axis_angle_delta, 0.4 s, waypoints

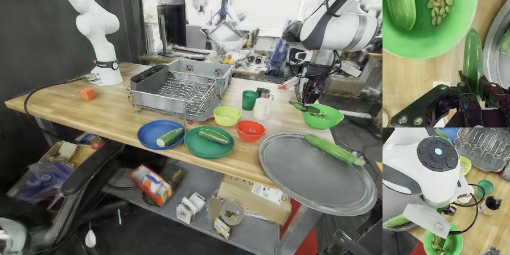R 550 -192 107, -5 5 -100, -73 68 7, 18. Camera 174 518 436, 74 -39 -55, -46 -89 2

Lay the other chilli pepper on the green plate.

position: 1.4 14.0 -0.2; rotation: -0.21 -0.33 -0.92 5.4; gripper: 1.7
